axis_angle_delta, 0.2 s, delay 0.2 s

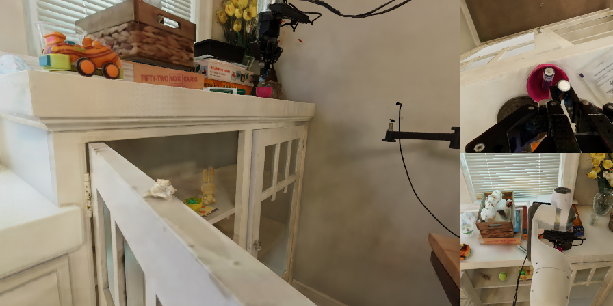R 638 -325 87, 1 -1 -100, 46 89 0, 13. Camera 383 491 -33, 40 -89 -19, -91 -42 5

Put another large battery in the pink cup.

position: 0.2 -0.1 -2.6; rotation: 0.18 0.96 -0.21 0.3; gripper: 0.0
